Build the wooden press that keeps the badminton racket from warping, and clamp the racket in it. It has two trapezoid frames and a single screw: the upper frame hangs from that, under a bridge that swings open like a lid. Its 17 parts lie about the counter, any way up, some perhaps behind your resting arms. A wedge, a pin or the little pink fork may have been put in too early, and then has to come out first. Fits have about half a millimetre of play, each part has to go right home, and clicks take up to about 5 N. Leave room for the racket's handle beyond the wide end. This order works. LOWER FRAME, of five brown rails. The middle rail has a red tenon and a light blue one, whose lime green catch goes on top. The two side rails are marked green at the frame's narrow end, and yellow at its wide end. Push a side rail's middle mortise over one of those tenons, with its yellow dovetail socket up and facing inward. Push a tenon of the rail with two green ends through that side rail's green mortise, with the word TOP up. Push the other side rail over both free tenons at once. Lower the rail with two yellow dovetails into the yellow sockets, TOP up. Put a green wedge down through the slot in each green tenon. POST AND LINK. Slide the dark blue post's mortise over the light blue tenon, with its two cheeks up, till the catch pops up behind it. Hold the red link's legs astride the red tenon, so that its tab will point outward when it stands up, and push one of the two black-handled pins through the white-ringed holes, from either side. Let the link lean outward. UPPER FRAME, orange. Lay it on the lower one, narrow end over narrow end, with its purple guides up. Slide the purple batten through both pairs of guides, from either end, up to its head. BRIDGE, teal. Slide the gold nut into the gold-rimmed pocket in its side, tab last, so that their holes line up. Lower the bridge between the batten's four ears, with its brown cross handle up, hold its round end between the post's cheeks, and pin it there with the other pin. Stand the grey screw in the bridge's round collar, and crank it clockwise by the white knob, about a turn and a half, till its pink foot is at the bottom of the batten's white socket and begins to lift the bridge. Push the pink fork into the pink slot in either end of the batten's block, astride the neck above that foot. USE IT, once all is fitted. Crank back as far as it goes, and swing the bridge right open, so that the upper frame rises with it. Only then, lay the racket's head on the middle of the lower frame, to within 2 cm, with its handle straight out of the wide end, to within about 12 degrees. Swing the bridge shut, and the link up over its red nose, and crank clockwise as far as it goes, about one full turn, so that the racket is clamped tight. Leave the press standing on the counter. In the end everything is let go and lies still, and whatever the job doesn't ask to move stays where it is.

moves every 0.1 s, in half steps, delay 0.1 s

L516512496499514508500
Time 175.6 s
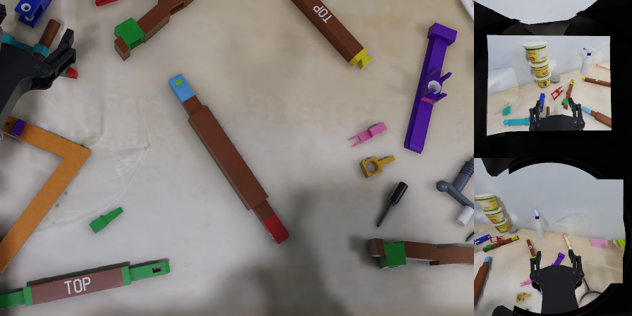C574 R629646324474525593596499527072e617676204 L469651324528528592596502471072e455669193

L530522495498530516500
L533534492494534521500
L531534493494534521500
L535534492496534521500
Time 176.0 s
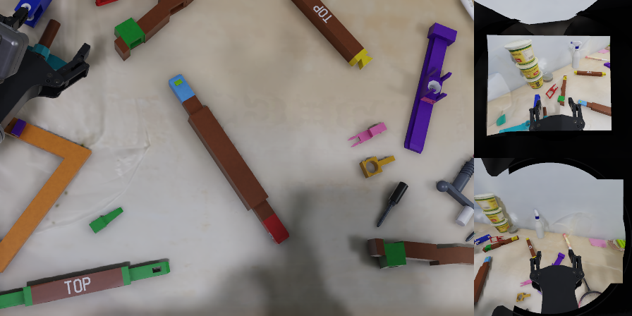C574 R629646324474525593596499527072e617676204 L475655323542532585587511452072e447663194

L532534495496534521500
L533532492494536521495
L532530495496534521495
L534528494496534521500
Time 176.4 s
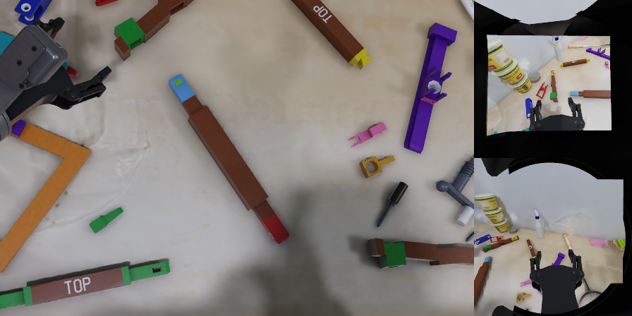C574 R629646324474525593596499527072e617676204 L483661321557542571570521432070e437655198

L533530492496534521500
L532528495496534521500
L534530494496536521500
L534528496496536521500
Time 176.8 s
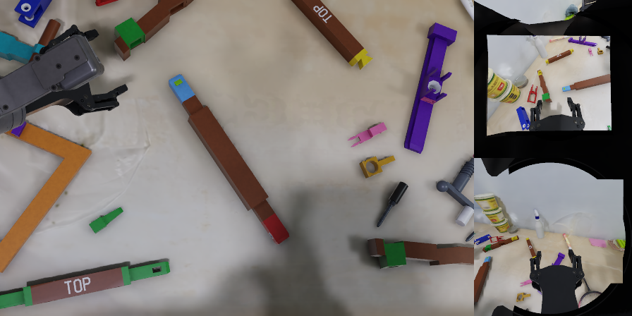C574 R629646324474525593596499527072e617676204 L490667319566552554547527416068e431647206

L534526496496534521500
L534524496498534520495
L534524494498536518495
L534524494498534518500e505480562
